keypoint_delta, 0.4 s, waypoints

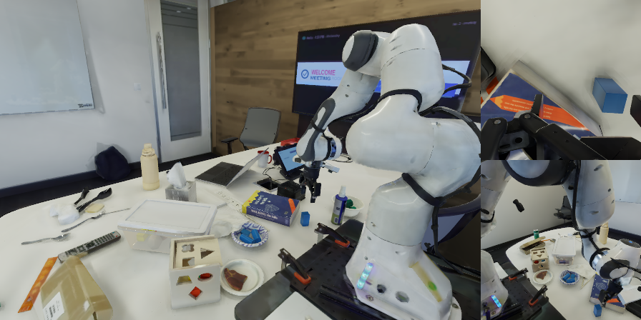R 333 550 1007, -1 100 -3, 25 -2 -97, 87. Camera 659, 1 34 94, 100 -3 0

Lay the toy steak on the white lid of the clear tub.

R393495360525497515483503499
